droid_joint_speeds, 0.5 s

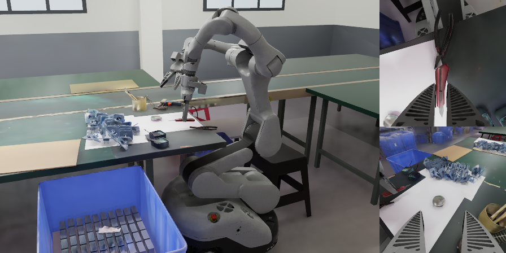R joints -149 -46 98 -132 59 -47 57, 326 -403 169, 60 43 -67, 58 -81 0, 94. L joints -69 2 123 -115 -22 -14 -46, 328 -96 65, 12 -5 -99, 28 96 -2, 26. Camera 921 1627 682, -32 -88 -34, -94 34 0

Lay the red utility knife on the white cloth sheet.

[0.00, 0.00, 0.00, 0.00, 0.00, 0.00, 0.00, 0.21, 0.25, -0.33, -0.13, 0.24, -0.28, 0.54, -0.14, 0.93]
